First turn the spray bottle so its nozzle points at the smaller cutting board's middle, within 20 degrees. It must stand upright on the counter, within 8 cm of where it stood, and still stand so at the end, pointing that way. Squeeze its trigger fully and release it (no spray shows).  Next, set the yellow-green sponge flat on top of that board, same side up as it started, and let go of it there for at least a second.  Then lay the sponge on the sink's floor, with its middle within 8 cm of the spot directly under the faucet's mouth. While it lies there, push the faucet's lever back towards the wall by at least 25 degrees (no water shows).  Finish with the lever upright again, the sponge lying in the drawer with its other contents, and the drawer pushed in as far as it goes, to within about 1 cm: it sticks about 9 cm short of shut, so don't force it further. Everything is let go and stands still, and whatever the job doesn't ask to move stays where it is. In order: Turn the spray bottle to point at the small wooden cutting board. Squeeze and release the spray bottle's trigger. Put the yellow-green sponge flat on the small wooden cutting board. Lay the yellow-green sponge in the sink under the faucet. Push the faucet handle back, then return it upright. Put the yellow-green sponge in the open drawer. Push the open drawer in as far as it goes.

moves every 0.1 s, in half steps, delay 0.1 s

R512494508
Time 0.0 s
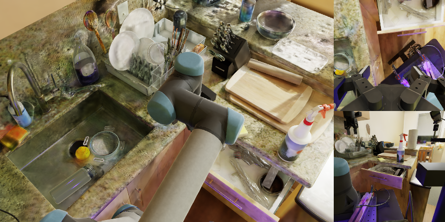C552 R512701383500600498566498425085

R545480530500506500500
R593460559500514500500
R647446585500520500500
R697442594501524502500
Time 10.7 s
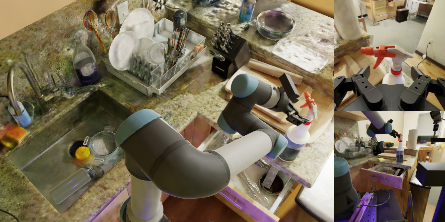C552 R619704408584554508509499400085

R502500506500504497500
R501500504502504496500
R502500506502504496500
R501500504502504496500
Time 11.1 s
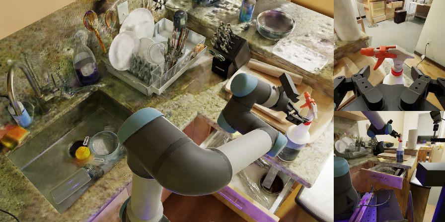C552 R619704408585552506507499400085

R502500506500504497500
R501500504500504497500
R502502506500506497500
hold
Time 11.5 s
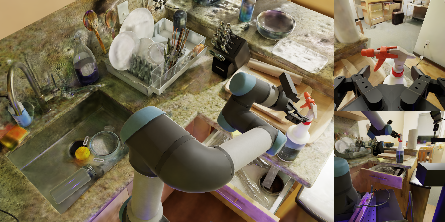C552 R620704409586551503504499400085

R498500504
R497498503
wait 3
R507502499
R516504500
R516504500
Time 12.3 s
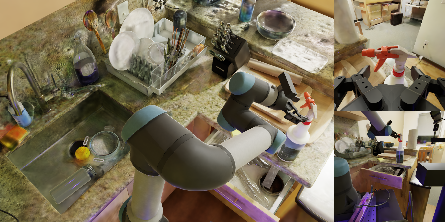C552 R621705409586550502503500400085

R514504501
R516506500
R517506498
R516506500
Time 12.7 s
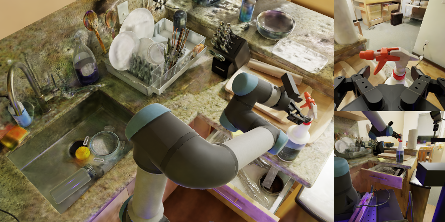C552 R623706410586550502503500400085

R514506498
R516508500
R511506498
R510506499
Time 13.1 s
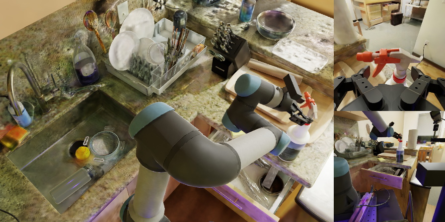C552 R625707410586550502503500400085

R510504499
R513506500
R511504498
R510504499
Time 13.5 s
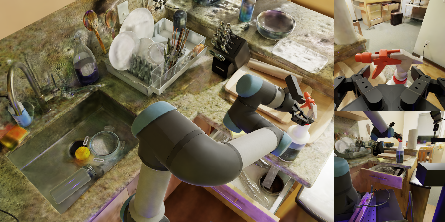C552 R627708410586550502503500400085

R507502499
R506502498500498500487
R502500496500498500487
R500500494500500500478
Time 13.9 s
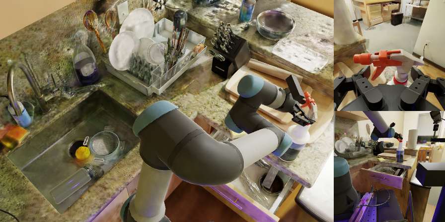C552 R628708410586550503503500400078

R499498493500500500489
R498500491500500500490
R496500493
R496500493
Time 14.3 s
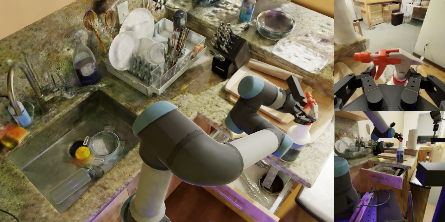C552 R628708409586550503504500400061

R498500491500500500490
R498500491500500500490
R499498490500500500491
R498500491
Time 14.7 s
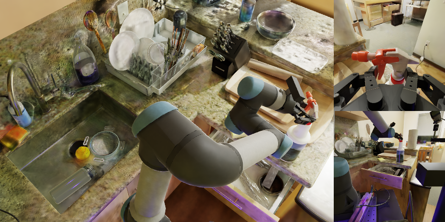C552 R627708408587550503504500400051

R498502491
R496500493500500500474
R496500493500500500474
R498500494498500501476
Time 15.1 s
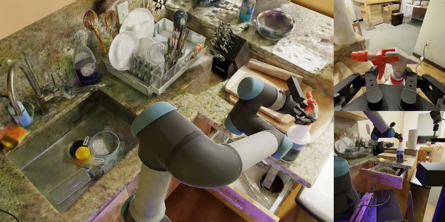C552 R627708408587550503504500400047

R499500496498500501481
R499500496500500500481
R499500496500500500481
hold
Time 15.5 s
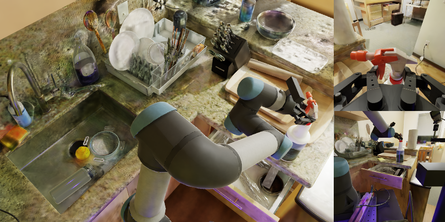C552 R627707407587550503504500400045

hold
R501502504500500500514
R502502509
R503502513500500500511
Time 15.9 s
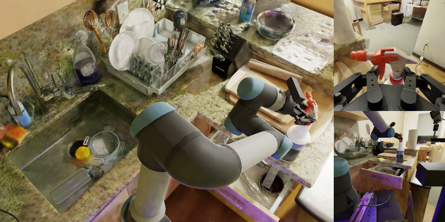C552 R627708407586550503504500400048

R503502513
R502502511500500500511
R501502510500500500514
R498502507500500500528
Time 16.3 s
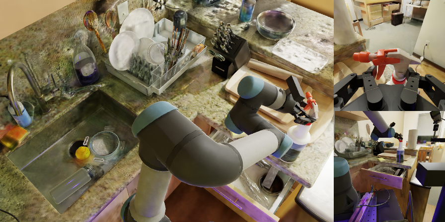C552 R627708409586550503504500400063

R495500504500500500516
R487494503500500500514
R479490503
R473484502
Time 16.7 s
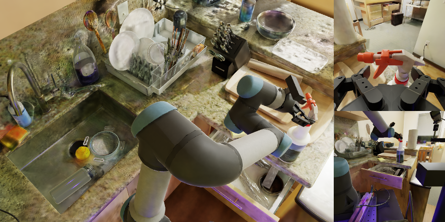C552 R626707409586550503503500400085

R473484502
R474482501
R474482501
R474480501
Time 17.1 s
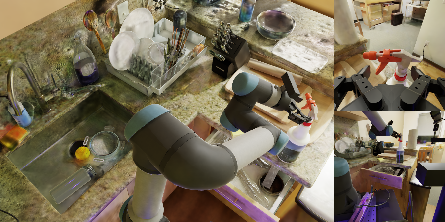C552 R622704409586550503503500400085

R474480501
R474482501
R474482501
R483488502
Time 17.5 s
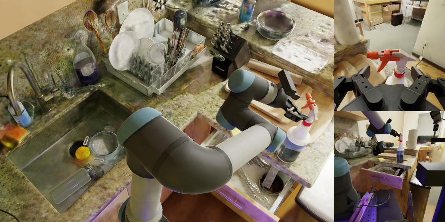C552 R618700409586550503503500400085

R490494501
hold
hold
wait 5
R500504503498498501500
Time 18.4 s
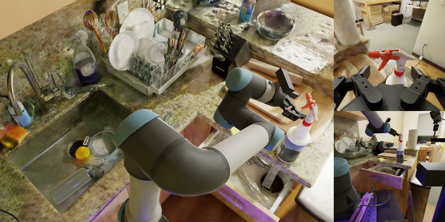C552 R616699409586550503504500400085

R498516510494494505500
R496532520485484510500
R494552529476474515500
R491568539470466520500
R487584543466458524500
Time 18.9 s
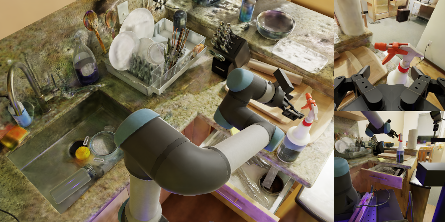C552 R615705413582556507515490402085

R481596548463452527500
R474602549461444528500
R464610550462440530500
R457610548464434531500
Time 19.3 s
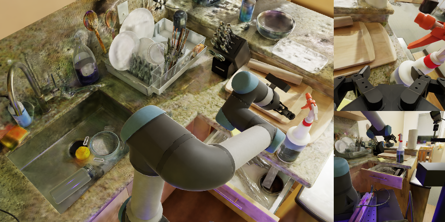C552 R610722421568572516547474416085

R448610547466432532500
R442606542472430532500
R436598539476430531500
R434590533482430531500
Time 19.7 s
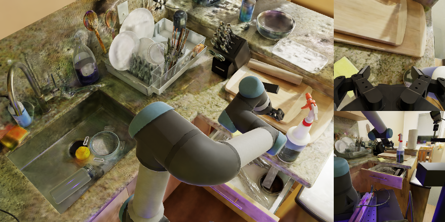C552 R600741430543587524582473450085

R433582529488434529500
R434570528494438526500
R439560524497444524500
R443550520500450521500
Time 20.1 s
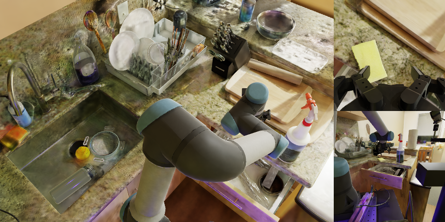C552 R587755435515594530599487490085

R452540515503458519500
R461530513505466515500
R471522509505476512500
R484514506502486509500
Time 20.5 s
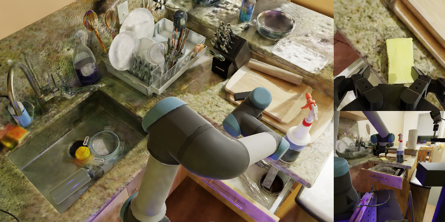C552 R578761438497594533599498515085

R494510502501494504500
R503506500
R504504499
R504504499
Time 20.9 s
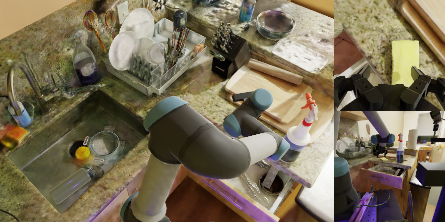C552 R576763438493594533598500520085

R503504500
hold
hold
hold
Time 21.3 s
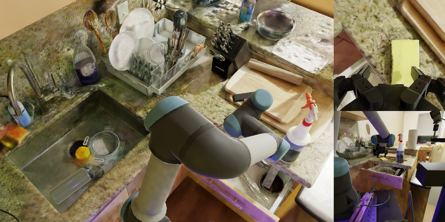C552 R576763438493594533598500520085

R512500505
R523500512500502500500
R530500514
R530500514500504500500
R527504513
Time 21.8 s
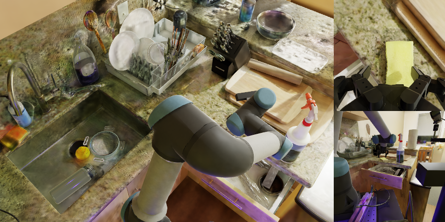C552 R580763440493594533598500519085

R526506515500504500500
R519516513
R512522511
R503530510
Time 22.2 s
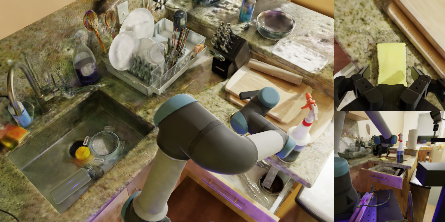C552 R584765442494594534599500517085

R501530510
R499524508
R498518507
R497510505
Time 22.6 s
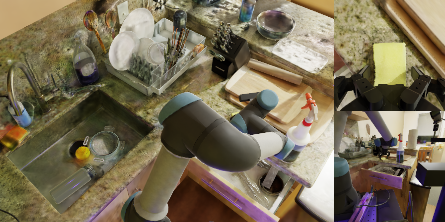C552 R585770444494594534599500517085

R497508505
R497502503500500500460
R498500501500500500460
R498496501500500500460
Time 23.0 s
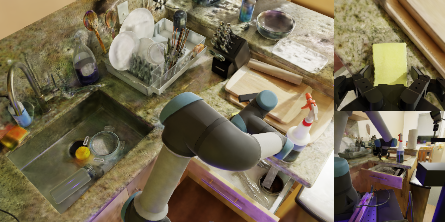C552 R584771444494594534599500517075

R498492501499500498460
R498492501500500500460
R498494501500500500460
R498496501500500500460
